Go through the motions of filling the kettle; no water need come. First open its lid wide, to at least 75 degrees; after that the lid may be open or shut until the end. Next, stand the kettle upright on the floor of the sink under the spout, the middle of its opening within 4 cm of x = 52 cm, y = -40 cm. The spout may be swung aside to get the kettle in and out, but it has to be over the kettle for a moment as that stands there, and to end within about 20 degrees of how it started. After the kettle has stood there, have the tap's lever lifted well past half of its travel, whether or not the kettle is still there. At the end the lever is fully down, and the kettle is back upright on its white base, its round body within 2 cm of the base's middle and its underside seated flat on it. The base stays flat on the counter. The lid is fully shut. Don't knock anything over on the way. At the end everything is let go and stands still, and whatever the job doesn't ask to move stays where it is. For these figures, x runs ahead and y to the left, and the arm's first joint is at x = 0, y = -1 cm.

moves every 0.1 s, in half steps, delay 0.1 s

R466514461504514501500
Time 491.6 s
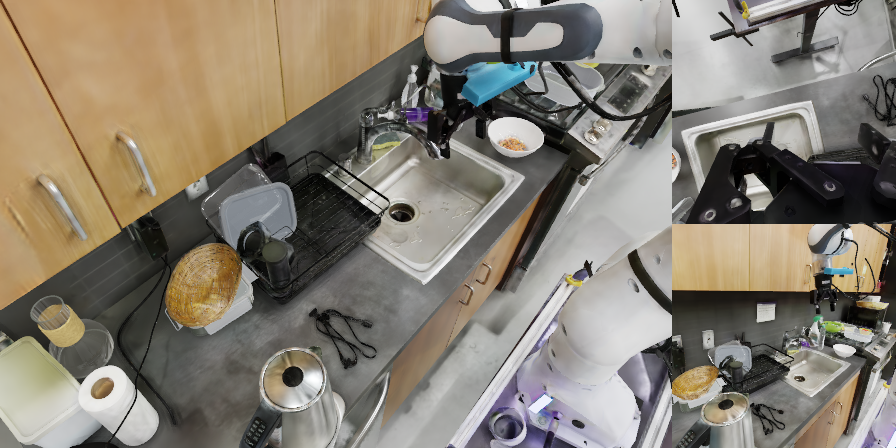C549 R567657433519597484416508446088e614565342

R432526424511526501500
R401538388516538503500
R385542366520542504500
R387540359523546505500
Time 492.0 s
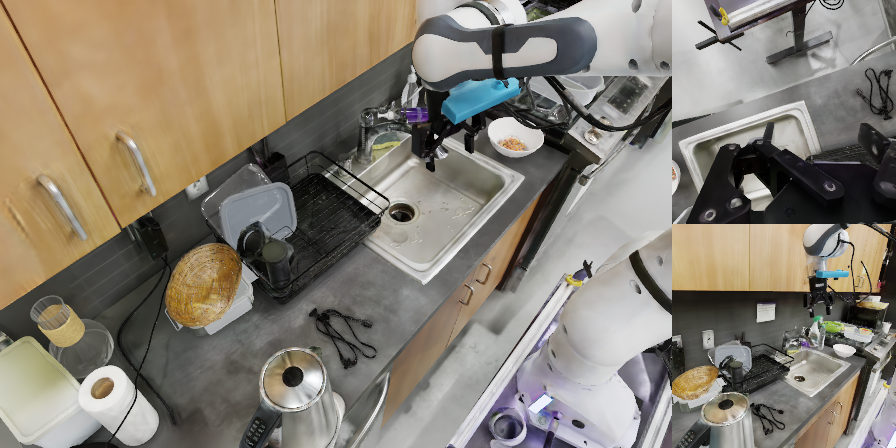C549 R557661424518597485411510456088e614565340

R393538359523546507500
R397538362523548507500
R398540366522548508500
R398540367522550508500
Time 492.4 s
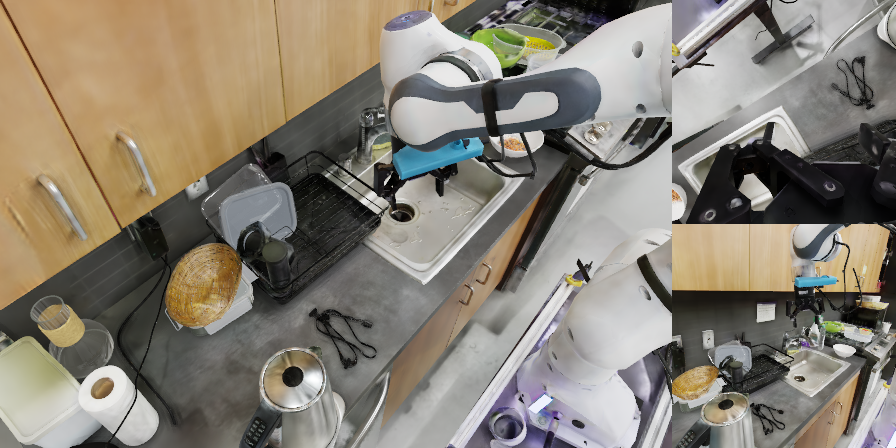C549 R540667404515599492404513477088e616566333

R397542370522550508500
R395542371521550506500
R395542371519548506500
R391544370517548507500
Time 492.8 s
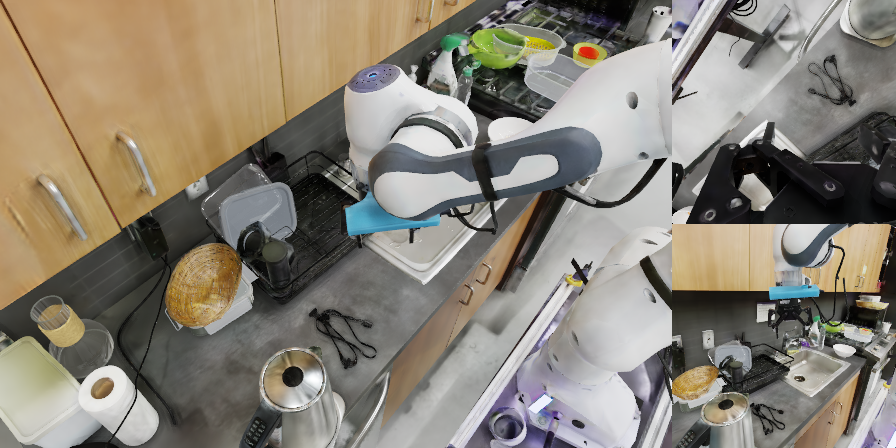C549 R524673384512599500401512501088e615566329

R387546371516548505500
R383548373515550506500
R379546372514550504500
R374546376514548504500
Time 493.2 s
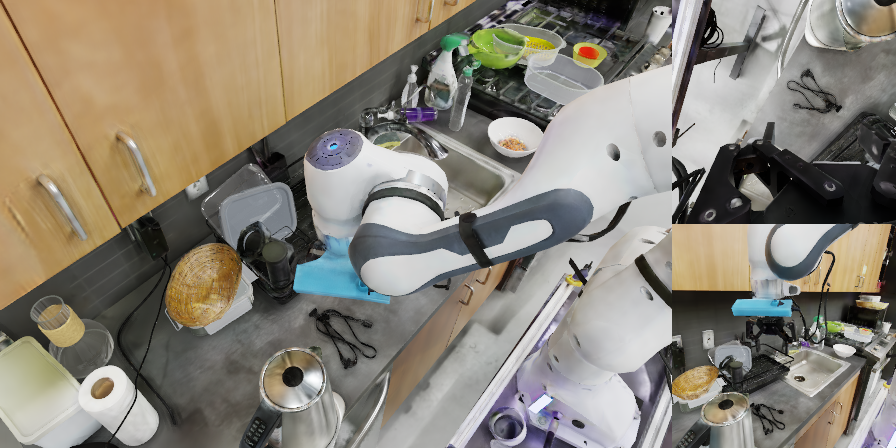C549 R509680365510599508403508525088e608566329

R370546377516548503500
R368548378514548504500
R363550375512548504500
R396538410505536503500
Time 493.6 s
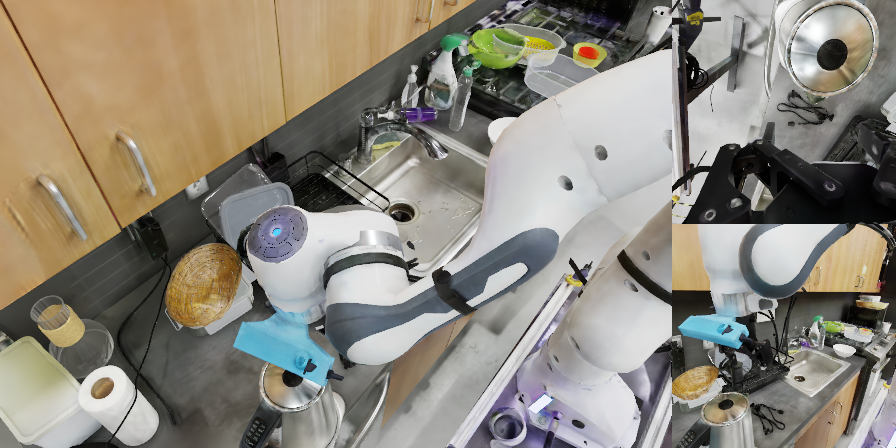C549 R494686346510598517411500546088e595567337

R433526446499524498500
R465514482498514494500
R481502500501508496500
R491494503501504497500
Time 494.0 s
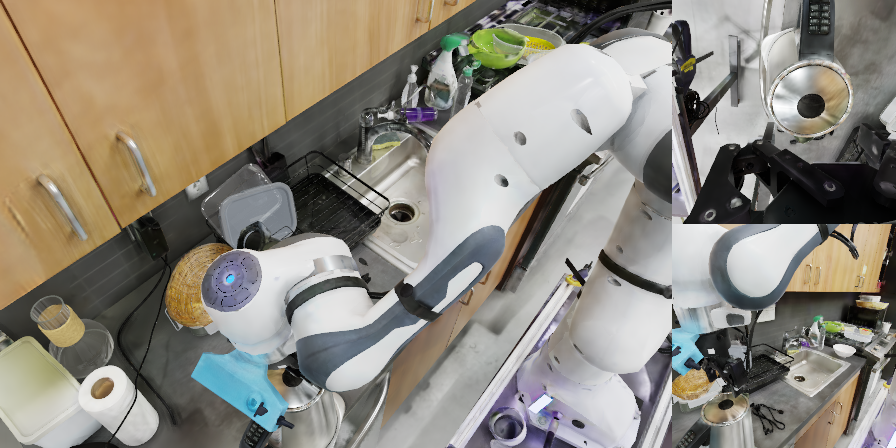C549 R484691337510598516417500556088e581570347

R495492504
R497492503
R499496503
hold
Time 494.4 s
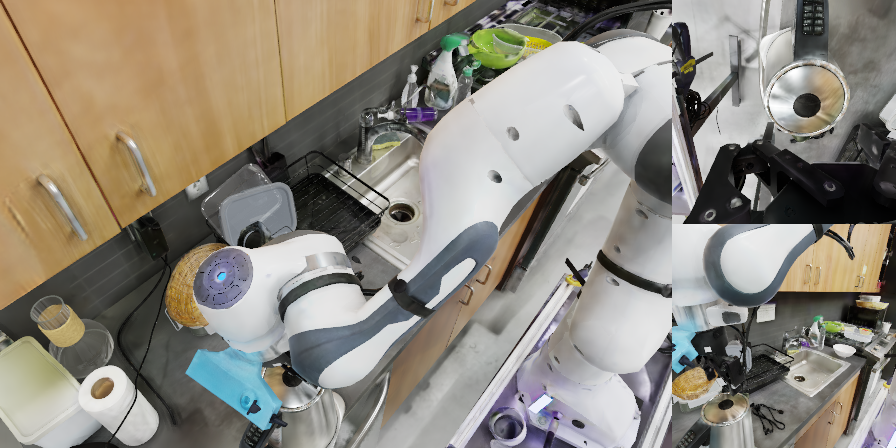C549 R483690337511598516418500557088e580570348

R501504497
R501504496
R501502496
hold
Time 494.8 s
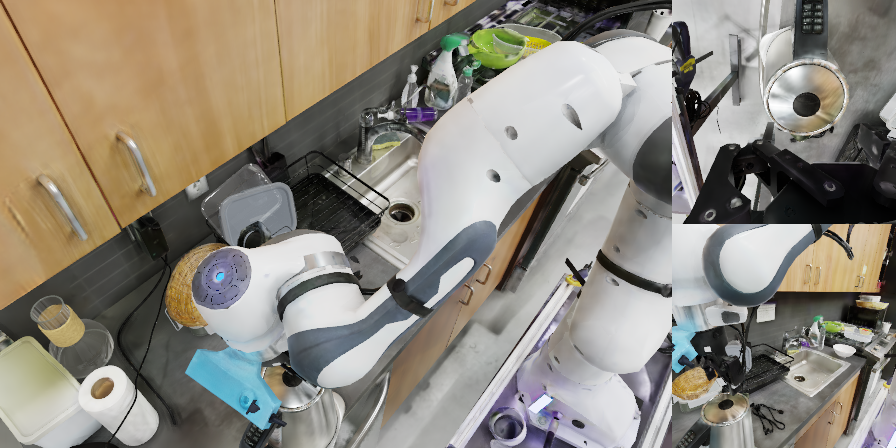C549 R483690337512598517418500557088e580570348

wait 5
R512518517497502503500
R525538532493504504500
R536552545490506508500
R540558550486506509500
R539548546487504511500
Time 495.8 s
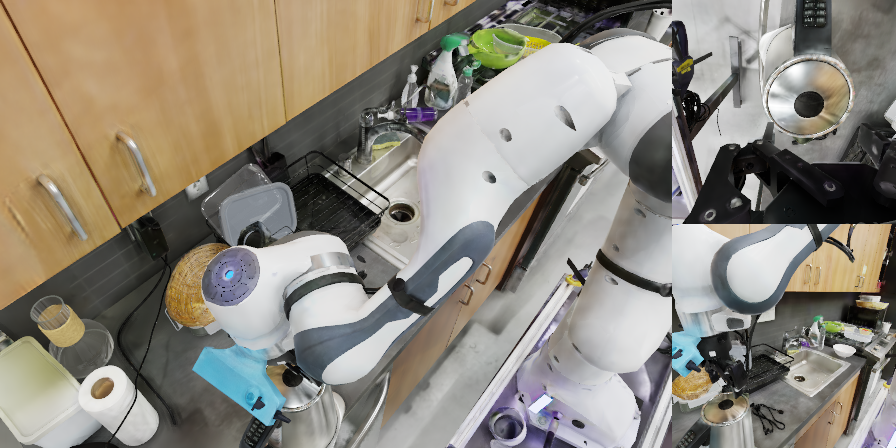C549 R485694340511598514419501559088e580570349

R530538532491500510500
R522530520494498508500
R514520510497498505500
R511516507
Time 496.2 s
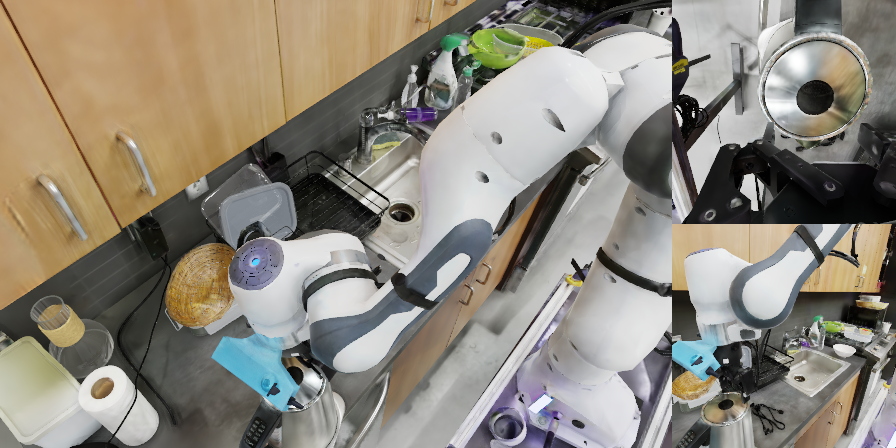C549 R488701344510599510420502560088e581570350

R505516509
R503518509497498505500
R503522509499498504500
R501522508
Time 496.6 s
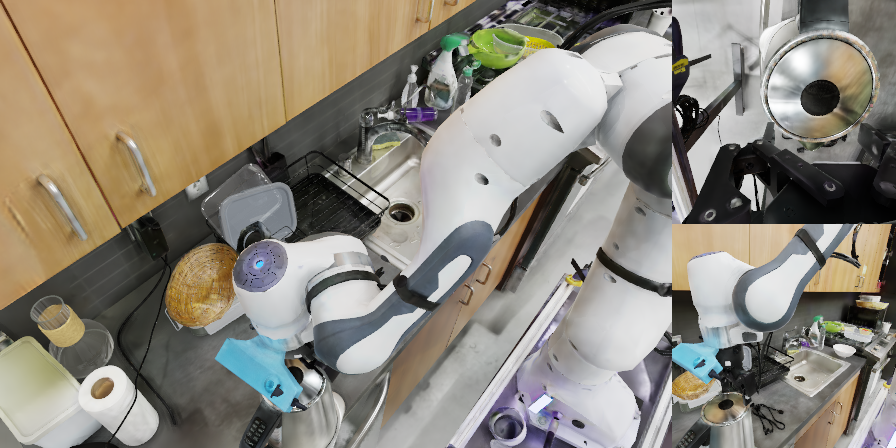C549 R489702344510599510420502560088e580570350

R501524508
R500524506
R499526504
R499522504
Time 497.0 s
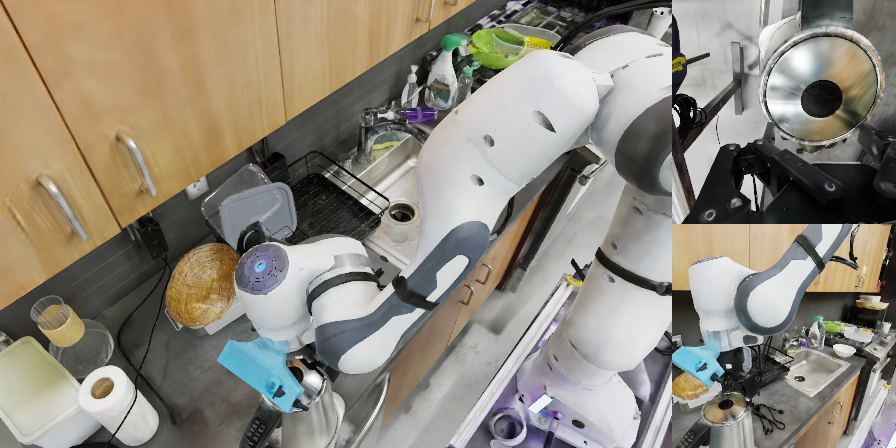C549 R489704344510599510420502560088e579571351

R499518504
R499512504
R501510504
R503510503
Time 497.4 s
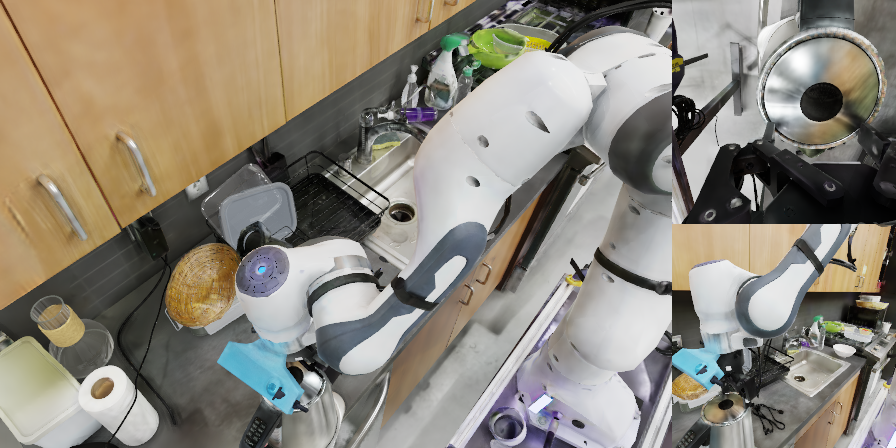C549 R489706344509599510420501560088e578571352

R503510503
R503510503
R503510503
R503510503
R503510503
R503510503
R503510503
R503510503
R503508503499500503477
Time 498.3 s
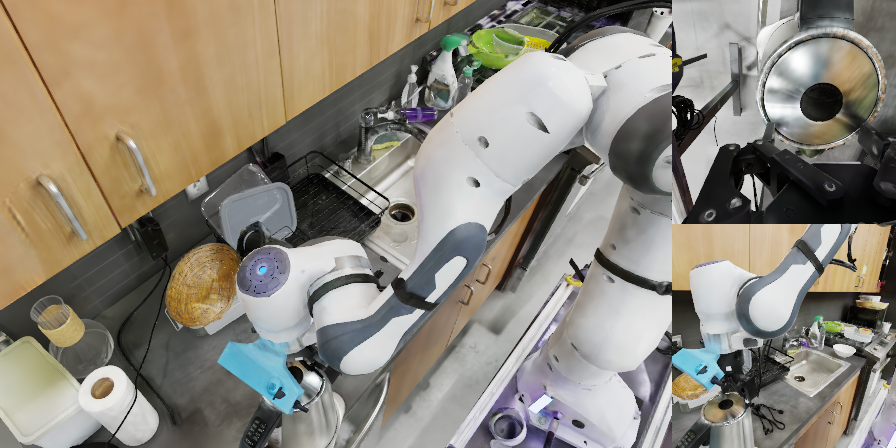C549 R489706344509599510420501560089e579571352

R503508503499500503477
R500488500501500502479
R500500500500500500480
R500500500500500500480
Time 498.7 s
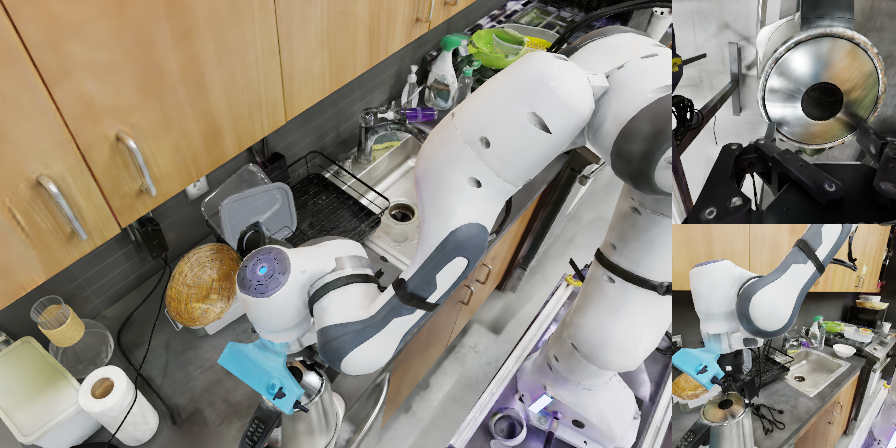C549 R489705344509599511420501559086e579571351

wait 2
R496488499
R494476500502500499490
R493460498506500498490
R492446496507500496490
R492448496507500496490
R492454496506502498490
R492462496
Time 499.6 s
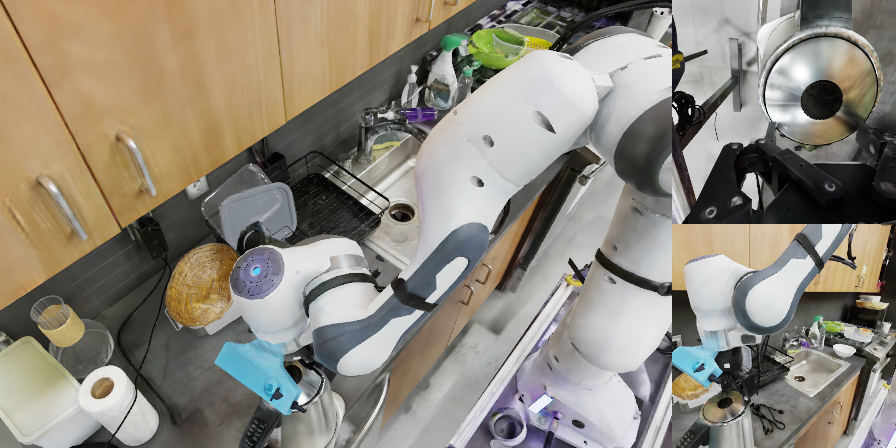C549 R489703344510599513419501559085e579571351

R493468498
R493470498
R493470498
R492472496
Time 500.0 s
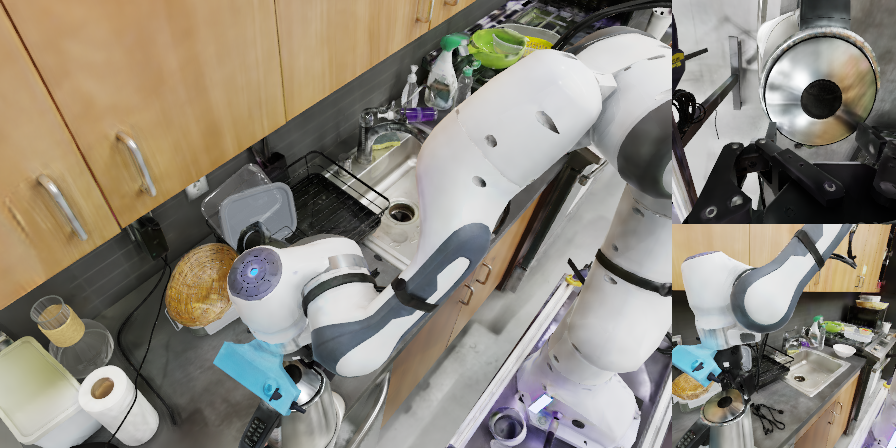C549 R489702344511598514419501559085e580571350

R492478496
R495486497
R497494499
hold
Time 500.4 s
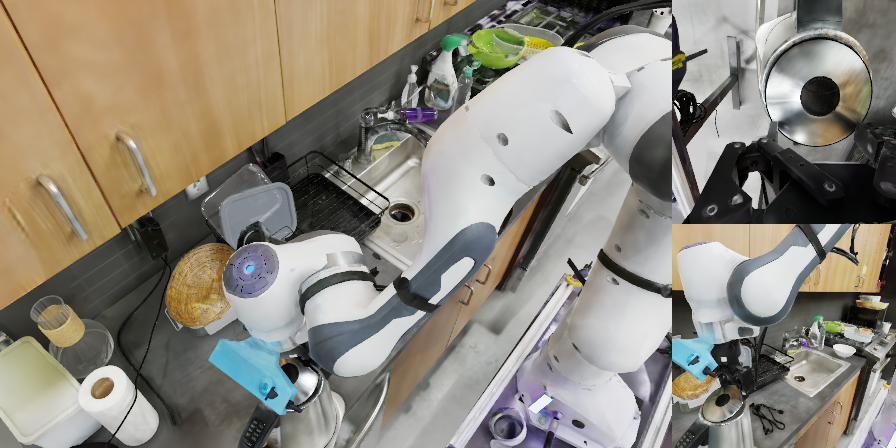C549 R488698344510598514420500560082e581570349

R501506502
R501506502
R501506502
R501506502
R501506502
R501506502
R501506502
R501506502
R503506503499498498514
R504506505499498498507
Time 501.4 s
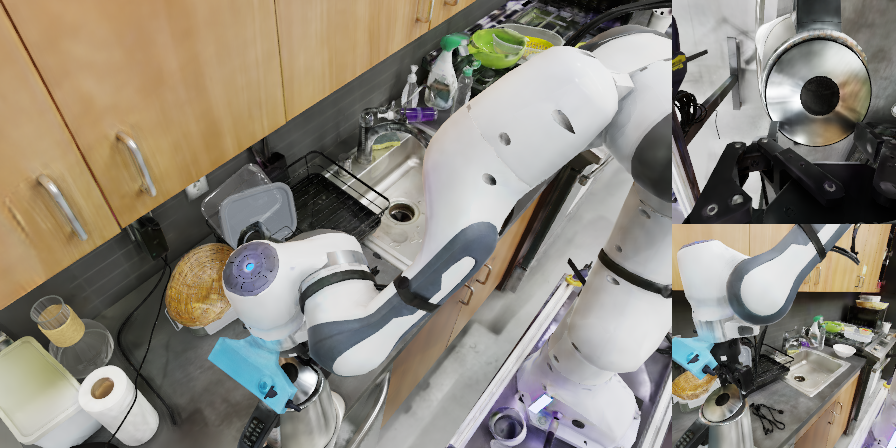C549 R488698344510598514420500560082e581570349

R513500521494498502507
R523494532491498505500
R525494530493498504500
R534492531494498506500
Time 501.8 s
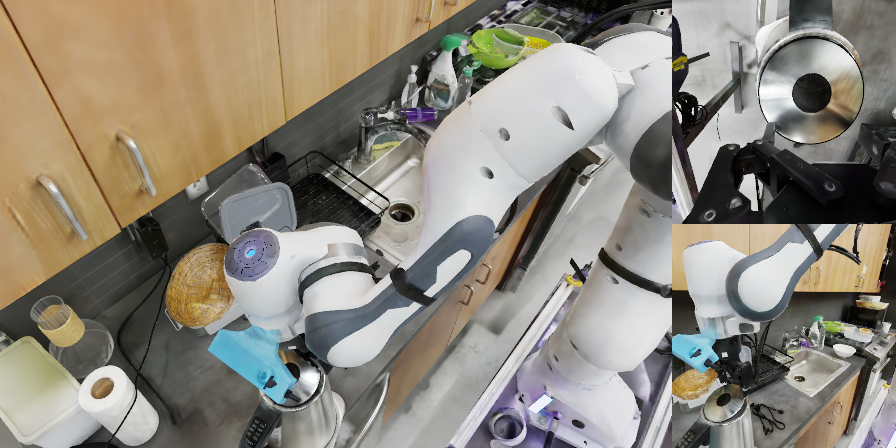C549 R487697346509599510420502561089e582570349

R538492525494498508500
R538494519493496511487
R537498517493496511487
R534504512493498511471
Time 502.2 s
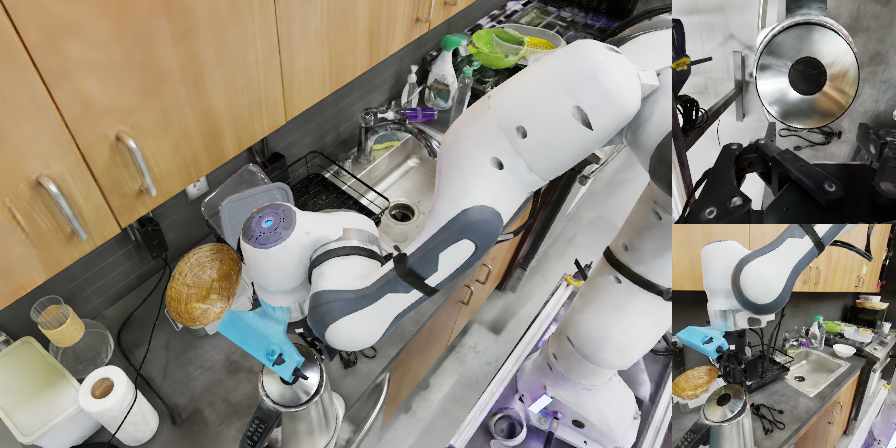C549 R489696349506600503420502560081e586568346

R530510507493498511481
R525518504496498508476
R522522503501498504486
R522522501
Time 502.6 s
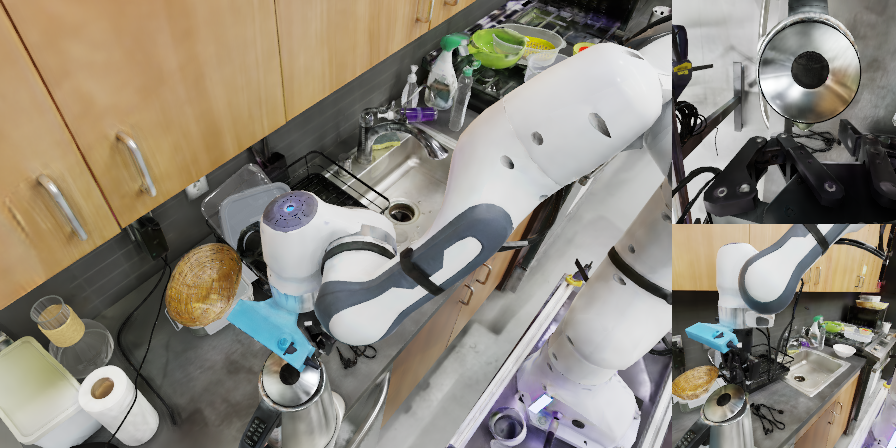C549 R490696349501600499420501560052e589567343

R516522499
R512524498
R510522499
R508524497
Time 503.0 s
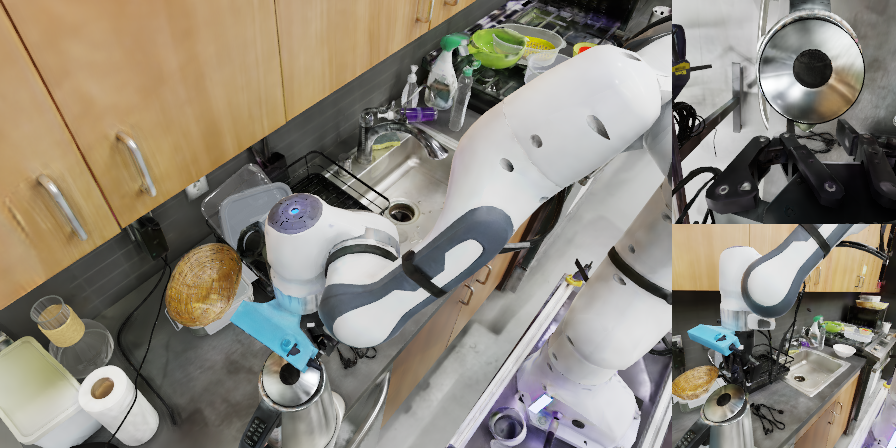C549 R490698349500600498420501560050e589567344

R506524498
R508522497
R508520497
R508516499
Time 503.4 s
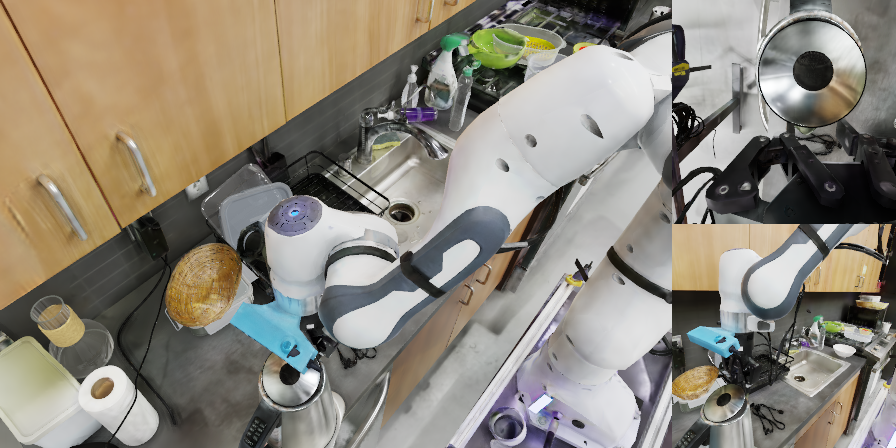C549 R490699349500600498420501560050e589567344

R508514499
R508514499
R508514499
R508514497
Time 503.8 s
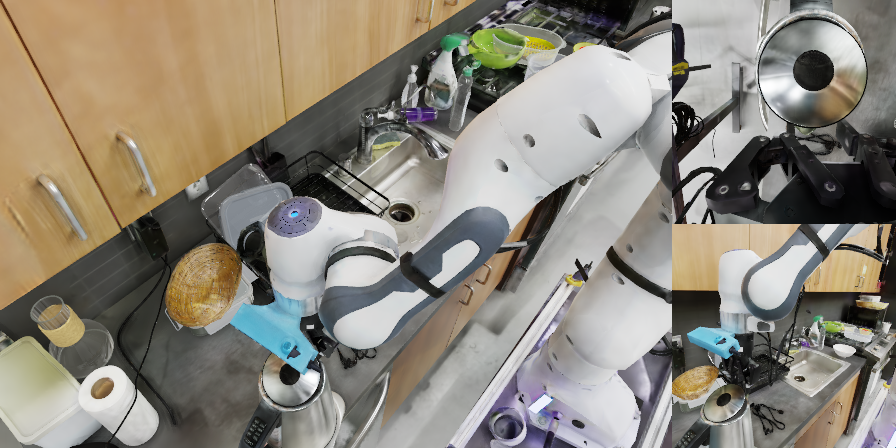C549 R490699349500600499420501559050e588567345

R507510496
R505506496
R504502499
hold
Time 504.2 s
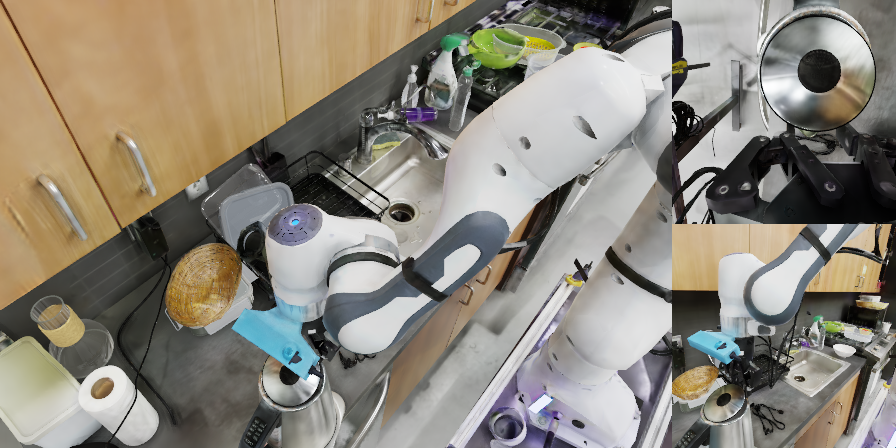C549 R491701349501600500420501560050e588568345

hold
R501498504
R501498504
R501498504
R501498504
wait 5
R497502491
R491508480
R490504478
R488502477
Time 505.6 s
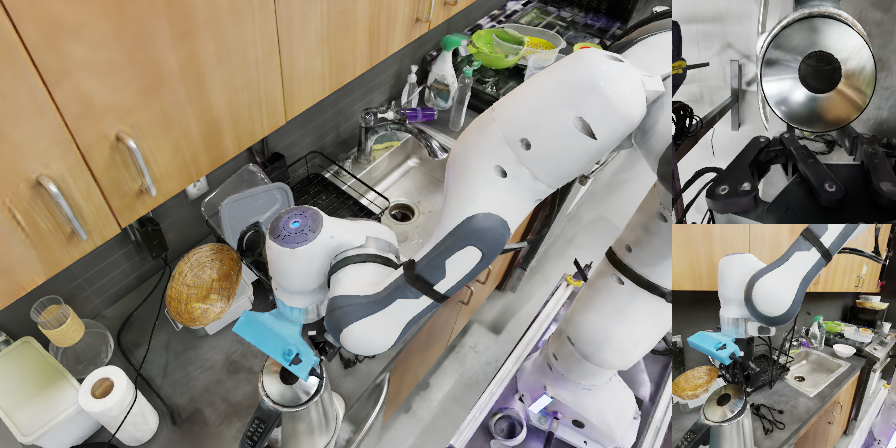C549 R491701348500600501420500559050e588568345

R484490478
R476476479
R471462472499502498500
R466448463503502495500
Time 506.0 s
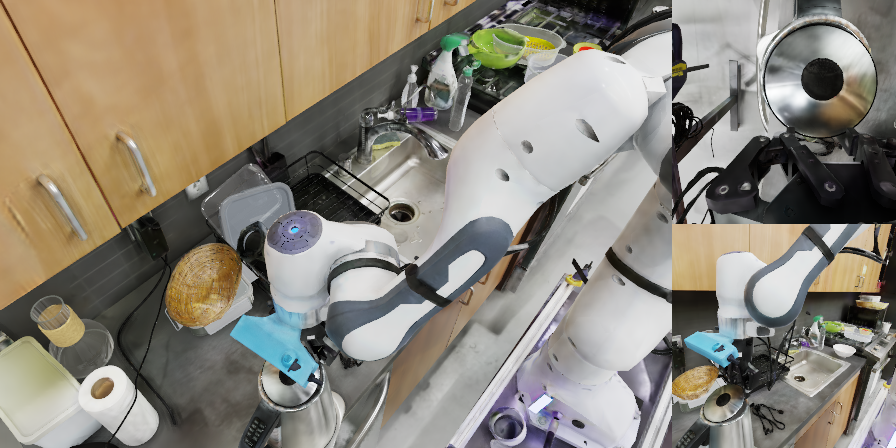C549 R490700347500600501419499559050e588568345

R464438455506502492500
R463434451508502491500
R464438449508502491500
R466444448508502491500
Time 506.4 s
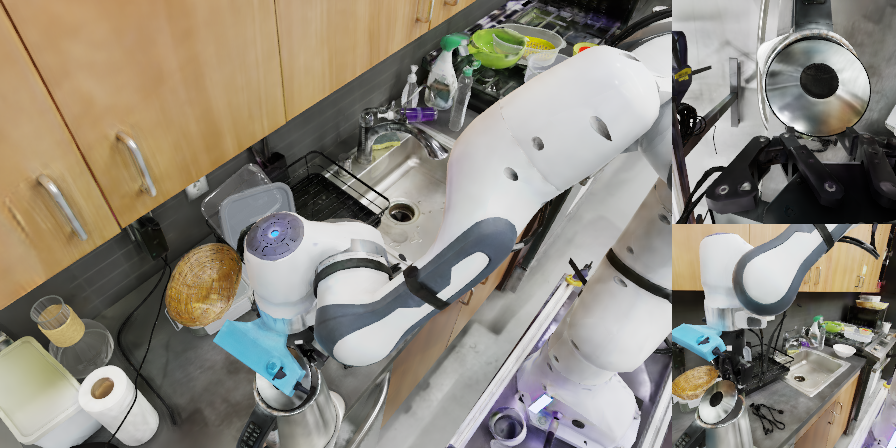C549 R486693342502600505419499559050e588568343

R472454455505502490500
R473462458501502491500
R477476468497502492500
R478488473496502493500
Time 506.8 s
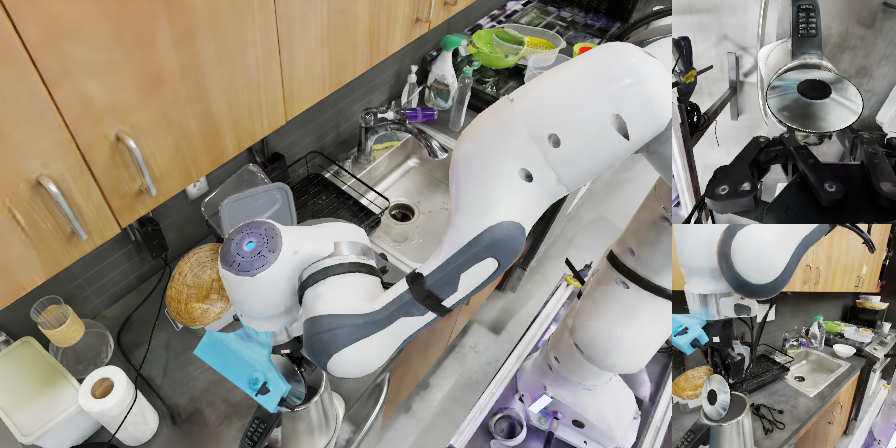C549 R483686337503599510419497559050e588568342

R485496482496502493500
R489500485496500493500
R491502486496500493500
R493500485496500495500
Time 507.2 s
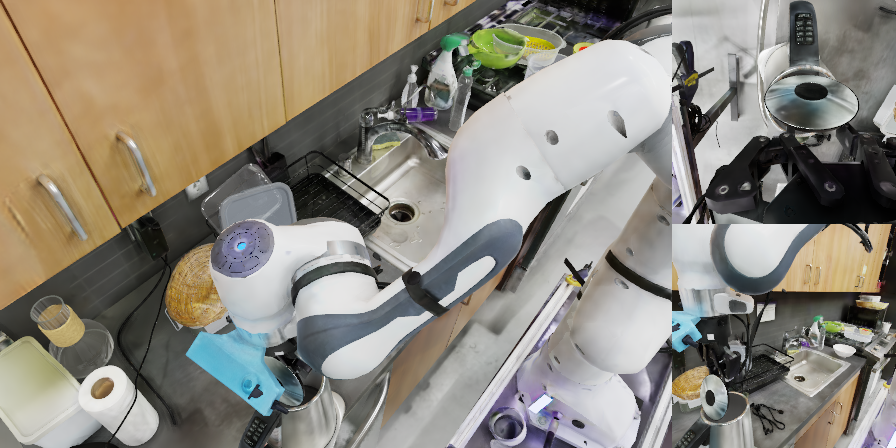C549 R482685336504599510420497559050e587568343

R493500485496500495500
R494500487498500494500
R494500489498502494500
R495502491
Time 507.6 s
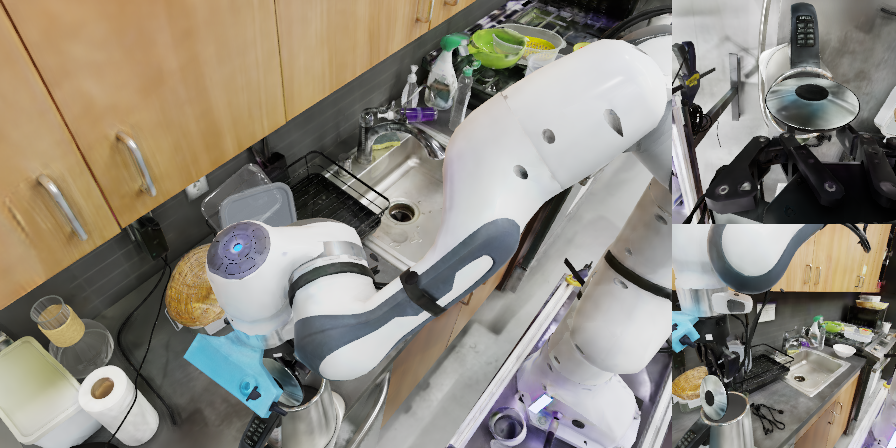C549 R482685335505599509419498559050e586568343

R496502495
hold
hold
hold
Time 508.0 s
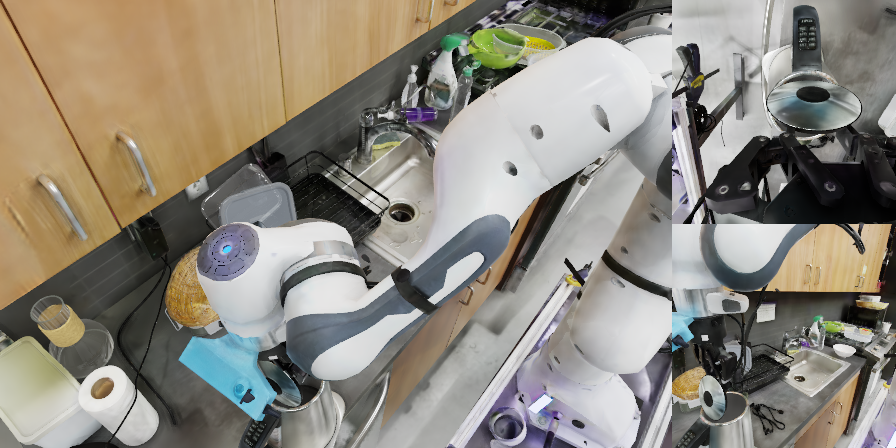C549 R481685335507599508420501560050e584569345

hold
hold
R501464504501500502505
R503430508501500502505
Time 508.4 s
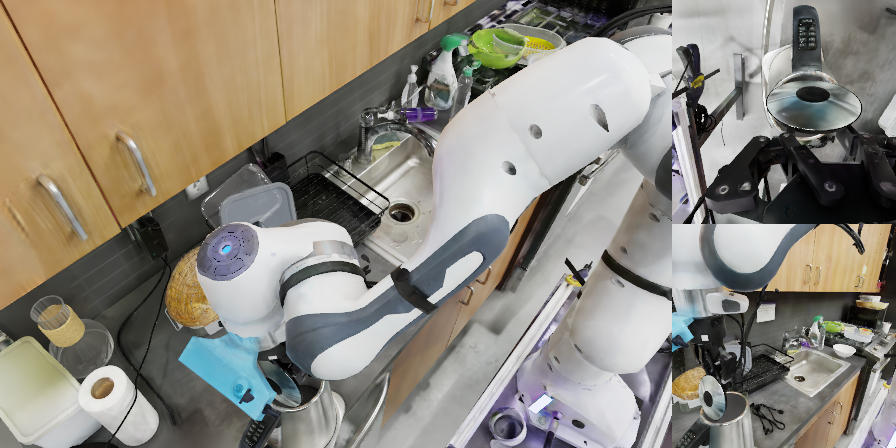C549 R481685335507599508420501560051e584569345

R486422484509498495509
R475426456517496488505
R461454427527494478509
R445488411533494472505
